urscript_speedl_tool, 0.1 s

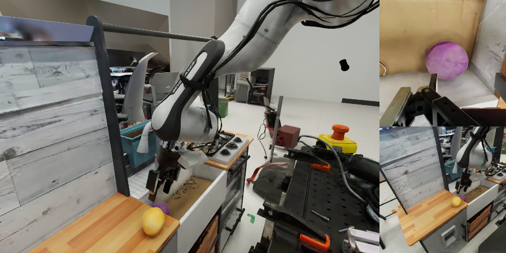R -99 436 540, -27 95 -18, -46 -29 -84, 76. Camera 542, 0 34 94, 100 0 0

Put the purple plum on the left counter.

speedl(in_tool([0.016, -0.023, 0.077, 0.01, 0.01, 0.03]), a=5)
rq_move(37)
